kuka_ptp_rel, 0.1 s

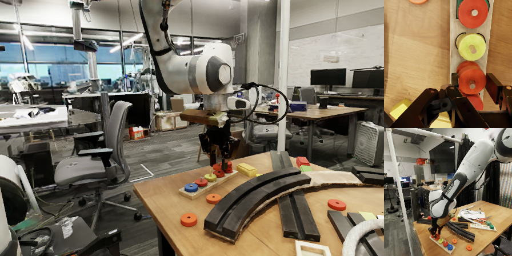R joints 11 25 6 -122 -5 148 14, 551 166 49, 0 0 -100, -12 99 0, 36. Camera 68 -301 305, 62 76 -21, 77 -64 -2

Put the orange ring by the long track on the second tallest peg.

PTP_REL {A1 -0.01, A2 0.10, A3 0.00, A4 0.01, A5 -0.03, A6 0.09, A7 0.01}
GRIP(0.0)
